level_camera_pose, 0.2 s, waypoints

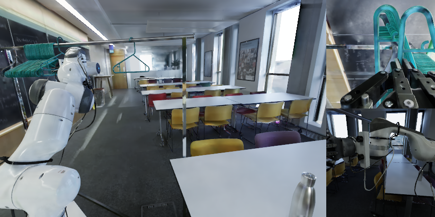R -753 -13 1124, -98 0 18, 0 -100 0, 8. Camera 670, -1 25 97, 100 4 0
R312497531402500518500400500008

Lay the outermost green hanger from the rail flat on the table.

R313497529401501516499400500000
